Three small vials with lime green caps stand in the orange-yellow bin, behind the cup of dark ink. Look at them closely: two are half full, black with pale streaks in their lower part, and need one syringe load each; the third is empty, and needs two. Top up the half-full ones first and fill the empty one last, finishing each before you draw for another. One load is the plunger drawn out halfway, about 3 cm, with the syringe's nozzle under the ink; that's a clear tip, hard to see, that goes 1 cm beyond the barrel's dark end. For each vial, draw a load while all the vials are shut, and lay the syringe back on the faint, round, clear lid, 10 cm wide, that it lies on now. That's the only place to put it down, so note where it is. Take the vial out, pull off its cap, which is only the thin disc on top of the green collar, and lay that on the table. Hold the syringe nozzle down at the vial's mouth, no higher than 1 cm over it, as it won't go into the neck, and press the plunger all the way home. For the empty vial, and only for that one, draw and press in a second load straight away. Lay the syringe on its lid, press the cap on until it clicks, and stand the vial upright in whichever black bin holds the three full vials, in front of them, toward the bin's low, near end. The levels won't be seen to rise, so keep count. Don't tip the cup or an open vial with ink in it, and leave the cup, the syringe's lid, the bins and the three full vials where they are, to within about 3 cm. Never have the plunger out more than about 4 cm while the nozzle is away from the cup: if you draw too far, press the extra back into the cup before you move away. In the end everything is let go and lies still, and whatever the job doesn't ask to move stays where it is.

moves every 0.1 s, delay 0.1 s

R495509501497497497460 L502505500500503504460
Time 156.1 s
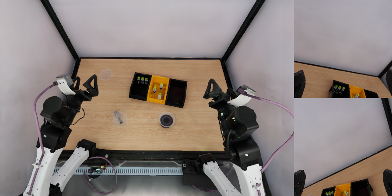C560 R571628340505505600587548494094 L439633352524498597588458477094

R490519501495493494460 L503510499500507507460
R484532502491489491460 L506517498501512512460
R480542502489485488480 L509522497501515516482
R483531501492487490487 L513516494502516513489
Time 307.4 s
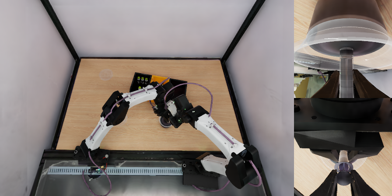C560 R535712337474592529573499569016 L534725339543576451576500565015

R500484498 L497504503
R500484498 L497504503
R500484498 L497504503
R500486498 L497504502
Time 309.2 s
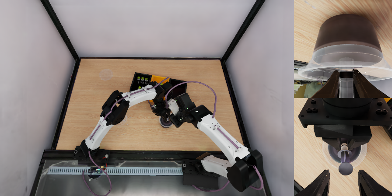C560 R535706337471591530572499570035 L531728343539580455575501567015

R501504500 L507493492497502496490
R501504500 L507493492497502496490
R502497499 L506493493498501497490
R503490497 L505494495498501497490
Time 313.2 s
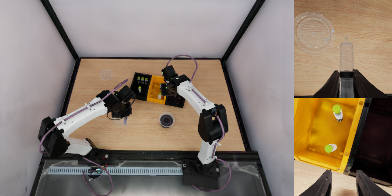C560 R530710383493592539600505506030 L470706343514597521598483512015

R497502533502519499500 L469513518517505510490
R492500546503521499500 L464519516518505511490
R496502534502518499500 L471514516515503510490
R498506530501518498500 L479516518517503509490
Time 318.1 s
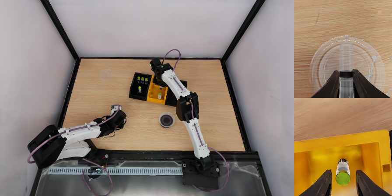C560 R525727407512594532595499468030 L457734348507579561599500488015

R499498500
R499495501
R499494501
R499493501
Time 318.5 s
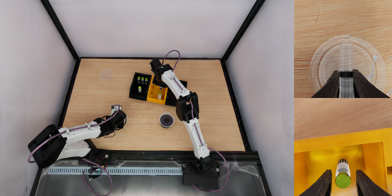C560 R525729407511594532595499468030 L457735348507579560599500489015

R499494500
R500494500
R500494500
R500495501
R500498500
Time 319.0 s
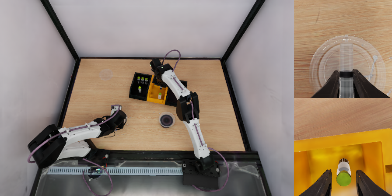C560 R525727407511594533595500468030 L457735348507579560599500489015

hold
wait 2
L500500500499501500526
L500500500499500500526
L500500500499500500523
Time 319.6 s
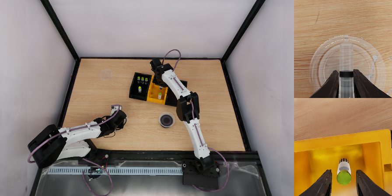C560 R525727407510594533595501468030 L457735348507579560599500489028

hold
hold
hold
hold
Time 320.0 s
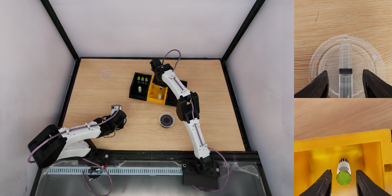C560 R525727407511594533595500468030 L457735348507580560599500489039

R500499500500500500470
R500500500500500500470
R500500500500500500485
R500500500500500499486
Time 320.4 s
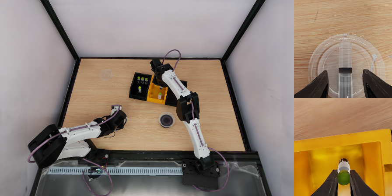C560 R525727407511594533595500468015 L457735348507580560599500488039

R500500500500500500486
R500486501503500501490 L501492501
R501473501505500502490 L501486502
R500458500507504503490 L501481502
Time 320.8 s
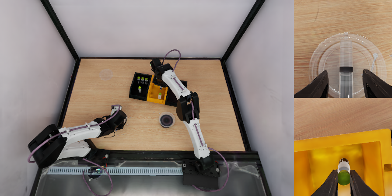C560 R525726407510594533595501468015 L457734348506581559599501488039

R499448501509508504490 L501480502
R499453500508510504490 L499484501
R497458487506516504490 L500481500501501500500
R496462471503521503490 L501477500501502500500
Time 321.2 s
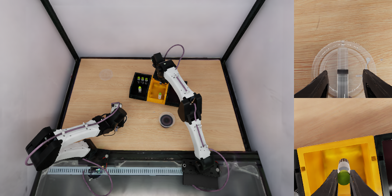C560 R524713408507591541593509464015 L458729349507580560599500488039

R493472458499522501490 L506477501503506498500
R491482451495521499490 L511482501505510497500
R495495451492520497490 L511490500505513498500
R498505450491520496490 L514495501506515497500
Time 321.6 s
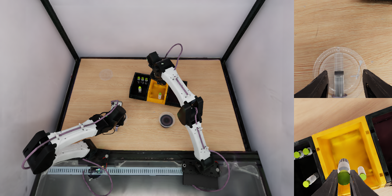C560 R519702398509591541586514450015 L460723349512578561599498484039

R500508450493520496490 L518498502508516496500
R500505449495520497490 L519500502509517495500
R497498451498520498490 L520500503509517494500
R495495454500520499490 L522497505510518493500
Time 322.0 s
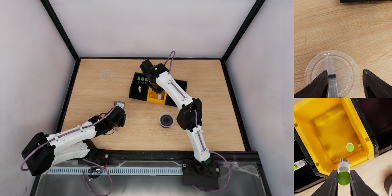C560 R515704381516594530576508435015 L464724349523575562595497468039

R496499455500520498490 L523495506511517492500
R498510455498522497490 L524494507511518491500
R499518456498523497490 L525495506512519491500
R501521463498522496490 L523495506511517492500
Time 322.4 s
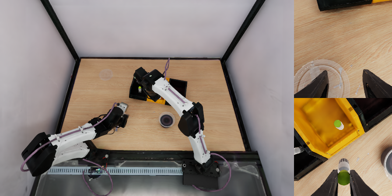C560 R511704369518594528566510426015 L469724350536570562589494455039

R504530474496522494490 L524496505511518492500
R504536485496522493490 L526494505512519491500
R506537491495519492490 L522493505511517491500
R508547492493514491490 L525492504512519491500
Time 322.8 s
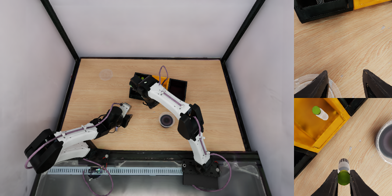C560 R510709362522595524552509415015 L475725351548565559581493442039

R509552493493509491490 L528490504513522490500
R509545494495506492490 L531490504515524489500
R505539496496504494490 L531491502515526488500
R503529499497503495490 L525487501514520489500
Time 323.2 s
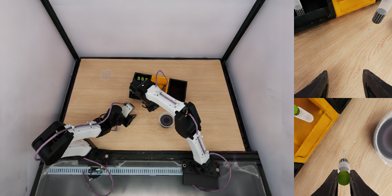C560 R511719360527595518544505410015 L482727352563558552567493426039

R504528499497502495490 L524483500514519488500
R505528497496501495490 L523481500514518489500
R507529496496501494490 L520485500513518490500
R506525496496501494490 L515487500511514492500
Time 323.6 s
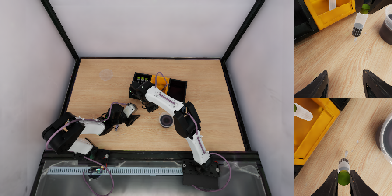C560 R511721361526595519544506410015 L487727352573551546556494417039

R505521497496501494490 L514483501511512491500
R506518497496501494490 L515480502511511491500
R507518496496501494490 L515482503511511491500
R507518496496501494490 L515483503511511492500
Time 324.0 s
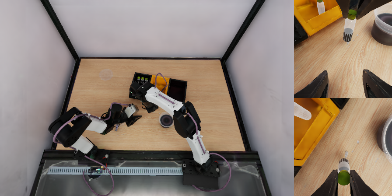C560 R510723361526595519544506410015 L490727352579546540547495412039

R507518496496501494490 L515483504511511492500
R507517496496501494490 L512482503510510492500
R506512496497501495490 L509483503509507493500
R505504497498501497490 L506484502508505494500
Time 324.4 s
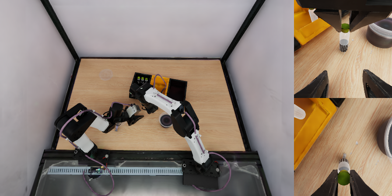C560 R511727360529594516543502410015 L493727352584542535540497408039

R504498498 L505485502507504495500
R504497498 L504487502506503496500
R503497498 L503488502505503496500
R502497499 L502490502504502497500
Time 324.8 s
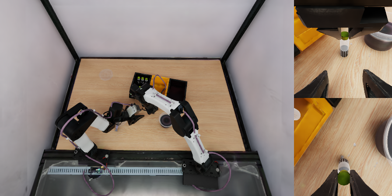C560 R512728360531594515543501410015 L494725352585539534537499407039

R501498500 L501493502503501498500
R500498501 L501496501
R499498501 L500498500
R499498501 L500499500
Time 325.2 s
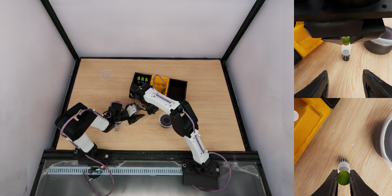C560 R512728359531594514543500410015 L495723353587536534536501407039

R499498501
R499498501
R499498501
R499498501
R499498501
R499498501501500500528
R499498501501500500528
R499498501501500500524
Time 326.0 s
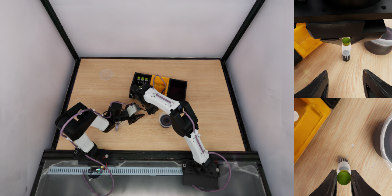C560 R512728359532594514543500410029 L495723353587536534536501407039

R499499501
hold
hold
hold
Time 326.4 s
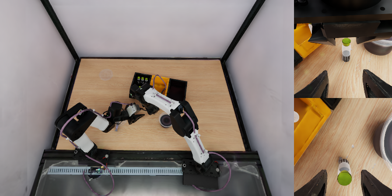C560 R512728360532594515543500410041 L495723353587536534536501407039

R498490502502500502500
R497481503504500504500
R497481502502501508500
R498483501500502512500
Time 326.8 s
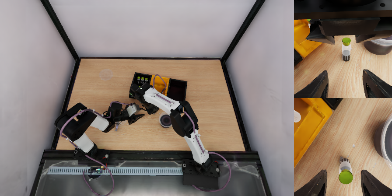C560 R512726360531594516542501409041 L495723353587536534536501407039

R497487499497503517500
R497494497493504520500
R497501497490505523500
R494503498489504525500
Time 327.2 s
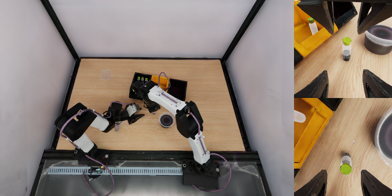C560 R513722360521597514538505408041 L495723353587536534536501407039

R490502497489503528500
R488500496489502529500
R486499496490502530500 L504504501501500498500
R485498497491502531500 L509508503501500496500
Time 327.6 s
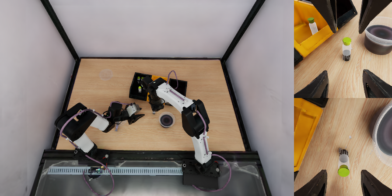C560 R514723360502600502530502405041 L495723353587536534536501407039

R485503497493501526500 L513512505502500494500
R485505498495499521500 L516514505502500494500
R485505499498498516500 L516505506504500493500
R486505500499497513500 L515498507505500492500
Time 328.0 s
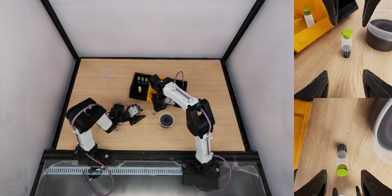C560 R513724359485599495525499403041 L497729354587536534537499407039

R489505500500497510500 L513496506505500492500
R491504501501498508500 L511500504504500493500
R493505501501498507500 L510502502503500494500
R494506501500498507500 L509503502503500494500
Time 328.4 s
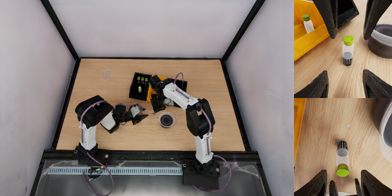C560 R512726359481598494525500403041 L500730355589530535536500407039

R494506501500498506500 L509502503503500494500
R494505501500498506500 L507501502502500495500
R495504500500498506500 L505500500501500497500
R495504499499498506500 L503498499
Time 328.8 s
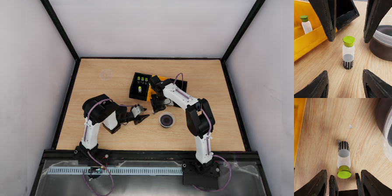C560 R512727359480598495525500403041 L503731356590526535536501407039

R495504499499498506500 L502500498
R495503500500498506500 L502500499
R495503500500498505500 L502500499
R496502500500498505500 L501501499
